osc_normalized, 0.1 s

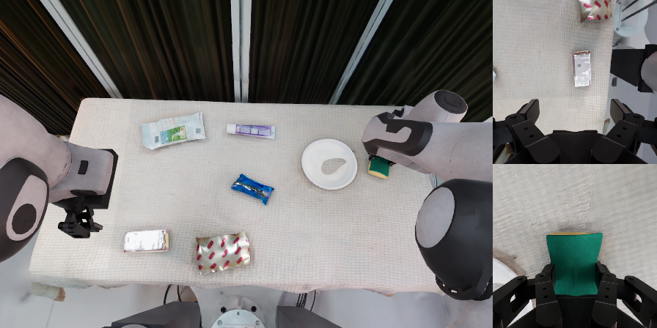R 560 -448 24, 0 1 -100, -31 -95 -1, 44. L 321 260 304, -5 1 -100, -100 -4 5, 85. Camera 198 -32 867, 37 1 -93, 4 -100 0

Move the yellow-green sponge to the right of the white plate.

[0.000, -0.001, -0.003, -0.005, -0.004, -0.008, -0.55, 0.000, 0.000, 0.000, 0.000, 0.000, 0.000, -1.00]
